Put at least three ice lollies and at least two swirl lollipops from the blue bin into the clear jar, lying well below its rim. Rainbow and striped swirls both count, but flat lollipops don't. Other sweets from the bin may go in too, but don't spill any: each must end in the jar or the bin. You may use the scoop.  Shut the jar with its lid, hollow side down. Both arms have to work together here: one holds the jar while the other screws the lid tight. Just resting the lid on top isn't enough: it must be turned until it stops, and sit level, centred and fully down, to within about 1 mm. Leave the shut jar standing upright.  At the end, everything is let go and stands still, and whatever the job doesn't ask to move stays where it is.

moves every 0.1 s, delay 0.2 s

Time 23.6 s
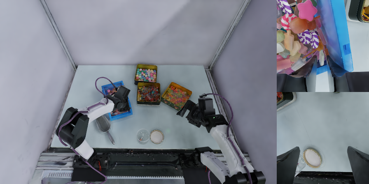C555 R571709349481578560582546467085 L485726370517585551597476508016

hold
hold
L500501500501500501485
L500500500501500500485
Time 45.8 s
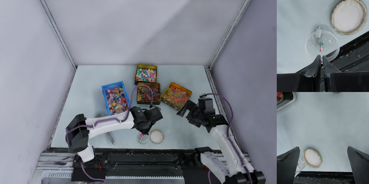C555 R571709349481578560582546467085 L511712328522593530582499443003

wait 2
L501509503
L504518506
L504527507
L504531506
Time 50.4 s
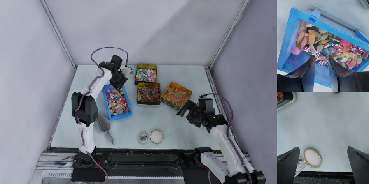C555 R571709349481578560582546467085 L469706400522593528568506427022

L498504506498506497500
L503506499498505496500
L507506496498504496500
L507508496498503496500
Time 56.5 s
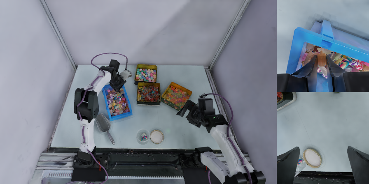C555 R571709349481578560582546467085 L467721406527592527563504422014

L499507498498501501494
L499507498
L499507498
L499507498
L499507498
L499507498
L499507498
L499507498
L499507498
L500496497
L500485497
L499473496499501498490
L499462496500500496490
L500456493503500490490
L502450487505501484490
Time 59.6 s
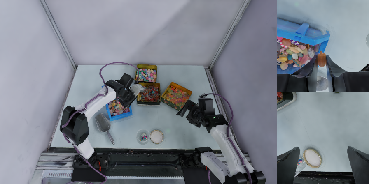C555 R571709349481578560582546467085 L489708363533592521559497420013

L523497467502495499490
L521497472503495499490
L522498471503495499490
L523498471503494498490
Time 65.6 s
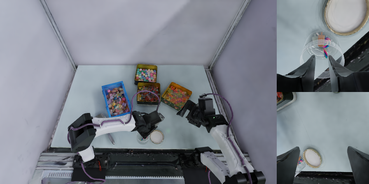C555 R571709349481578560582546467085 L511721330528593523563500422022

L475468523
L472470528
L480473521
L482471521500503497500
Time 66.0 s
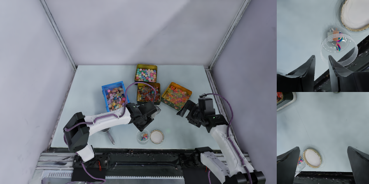C555 R571709349481578560582546467085 L505716337526594523564501423022

L482470522500504497500
L478467528500503496500
L482471522501502496500
R491501498496503500460 L482474521500502497500
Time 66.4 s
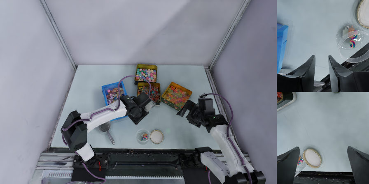C555 R571709349481578560582546467085 L499712345526594522564500424022

R481501496492506500460 L481475520500501498500
R474501494488509500460 L479473526500499497500
R472499494487512499482 L474478533499494497500
R476498495486517499486 L474485532497491498500
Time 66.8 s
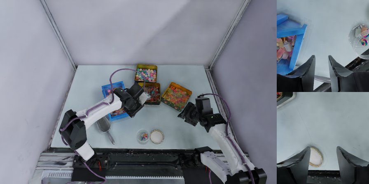C555 R567710348481580556582544465044 L493707354527593523566500425022

R480499494487517498495 L477491527496491499500
R480501493486518498500 L478493527495488499500
R479501492485519497500 L477493528496486498500
R480501492486517497500 L479491527496486498500
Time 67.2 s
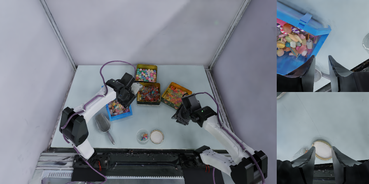C555 R556710346485588545579538452029 L483705366524594525575499433022

R479501492486517497500 L477492529496484498500
R479501491486517497500 L477492529496482497500
R481500491486516497500 L479493527496483497500
R479500490485516496500 L477493528496481497500
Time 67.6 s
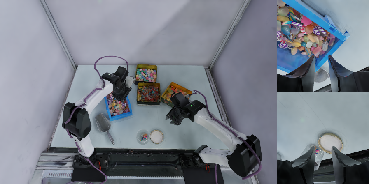C555 R547711344490594534573530438029 L476705377521594527584497445022

R479501488485516496500 L478493529496481497500
R479501487485515496500 L480492527496482497500
R478503485484514497500 L477493527496481497500
R478503484483514497500 L475494527495480498500
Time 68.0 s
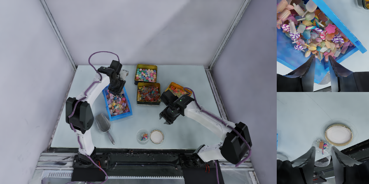C555 R538711344495597523565521427029 L469705388517594528592495461022

R480502484484513497500 L478494524496482498500
R481508484485512497500 L481502520496483498500
R483513483485511497500 L483511515496485499500
R489520485487509497500 L490519508497489499500
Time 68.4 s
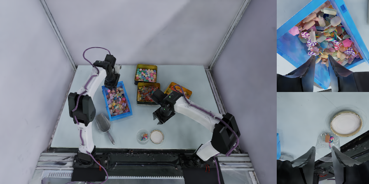C555 R530712343497599512557512419029 L462706398514595528597493477022

R494522487490507497500 L495521505498492500500
R497521490493505498500 L499520503501495499500
R500517491496504498500 L500515503501496499500
R501519490496502498500 L500507504502497499500
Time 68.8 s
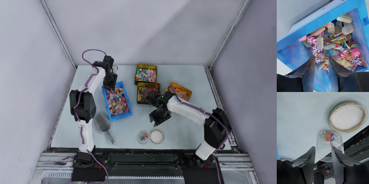C555 R526717341498600504552505415029 L460714399512596525598492484022

R502519490496501497500 L500497506503497499500
R503519491496501497500 L500496504503497499500
R503519491496501497500 L500496502501497500500
R504517491496501497500 L499496500
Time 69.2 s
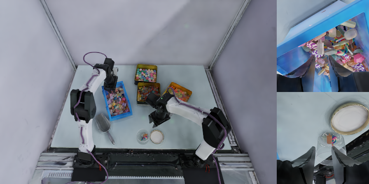C555 R525721341498600504551504414029 L460716399512596526598492484022

R504516491496501497500 L499495500
R504516491497501497500 L499495500
R504515491496501497500 L499495500
R505512490496501497500 L500495500
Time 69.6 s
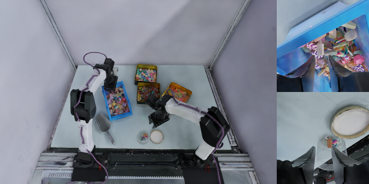C555 R525724341497600504551504414029 L460717399512596526599492485022

R504509491496501497500 L500495500
R505508490496501497500 L500495500
R505507490496501497500 L500495500
R506507489496500496500 L500495500
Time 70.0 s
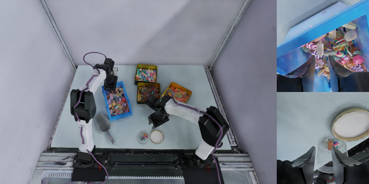C555 R525726341497600504551505414029 L460717399511596526599492487022

R505506490496500497500 L500496500
R504504492497500497500 L500497500
R505502494498500498500 L500498500
R504501496
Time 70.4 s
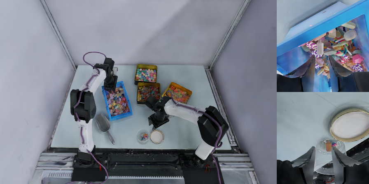C555 R525727340498600502551503414029 L460716399511596526599492487022

R504500497
R502499499
hold
hold
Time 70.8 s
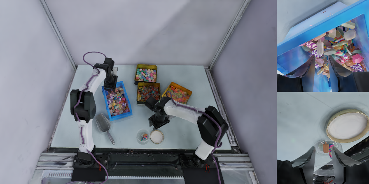C555 R526728338500600500550500414029 L460716399511596526599492487022

hold
hold
hold
hold
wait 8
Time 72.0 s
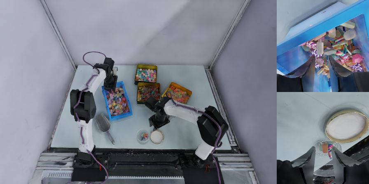C555 R526728338500600500550500414029 L460715399512596526599492487022

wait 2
R503507500 L499508501
R505514500 L498513501
R507519500 L497517501
R505519502 L497518501
R501516504 L498515503
R500514506 L498513504
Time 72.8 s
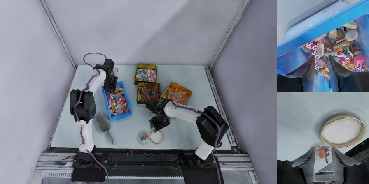C555 R528731336501600499550498414029 L460718399511596526599492486022

R500512506 L499510504
R501512506 L499511504
R501513505 L499512503
R502515504 L499514502
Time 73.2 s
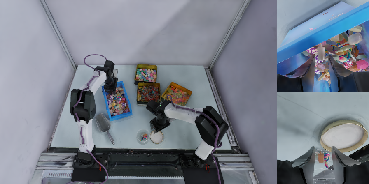C555 R528734337500600500551500414029 L460721399511596526599492486022

R501514503 L499514501
R502513503 L499514501
R502511503 L499514501
R502509503 L499513501
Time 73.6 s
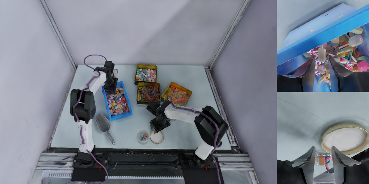C555 R528736337499600501551501414029 L459721399511595528599492486022

R502509503 L499513501
R503509502 L500513501
R503507502 L501511500
R502504501 L502508500
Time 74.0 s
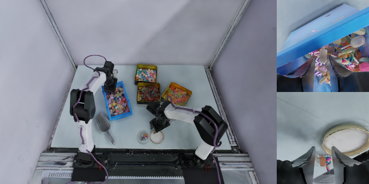C555 R528737337499600501551502414029 L459722400511595528599493486022

L502507500
L503506500
L503504499
L503501499
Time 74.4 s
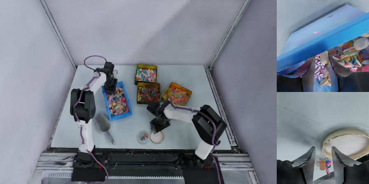C555 R529738338499600501551501414029 L458724400510596527599494487022

L502501500
L502501500
L502501500
L502501500
hold
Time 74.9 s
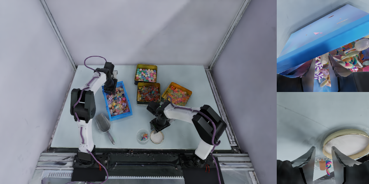C555 R529738338499600501551501414029 L458724400510596527599493487022

hold
hold
R500500500500500500472 L501501500500500499485
R500500500500500500472 L501501500500500499485
R500500500500500500483 L500501500500500501490
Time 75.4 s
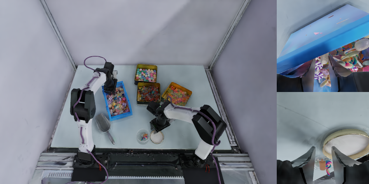C555 R529738338499600501551501414018 L459724400512596527599492486017

L497501500500500502495
L497501500500500502495
L497501500
L497501500
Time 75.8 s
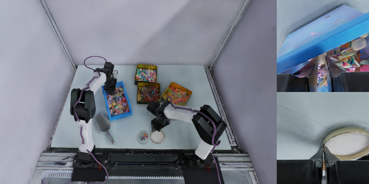C555 R529738338499600501551501414001 L459724400513595527599490486012

L497501500
L497501500
L497502500
L497501500
L497501500
L497502500
L497502500
L497499500
L498497500
L498494500
L498491499
L498492499
L498490499
L498487498
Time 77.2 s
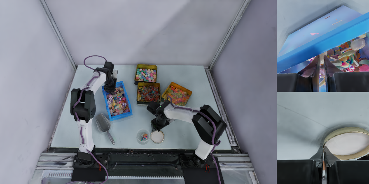C555 R529738338499600501551501414001 L460724400513595527599490486006

L498487498
L498484498
L498482498
L498482498
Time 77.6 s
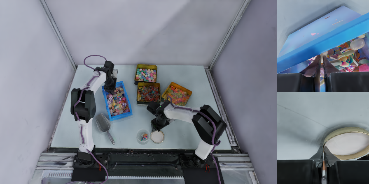C555 R529738338499600501551501414001 L460723400513596527599490486003

L497480497501500502505
L497480496500500502505
L498481496
L498482497
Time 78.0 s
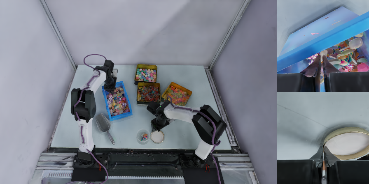C555 R529738338499600501551501414001 L460721401513596526599490486003

L497485496
L497488495
L498488496
L498487496
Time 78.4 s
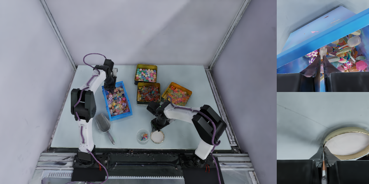C555 R529738338499600501551501414001 L460720401513596526599490486003

L498488497
L498490498
L498491499
L498492500
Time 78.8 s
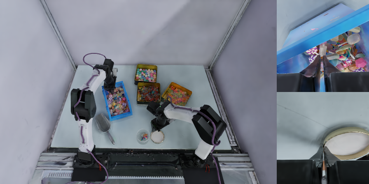C555 R529738338499600501551501414001 L460719400512596525599491486003

L498492501
L499493501
L500493501
L500494501
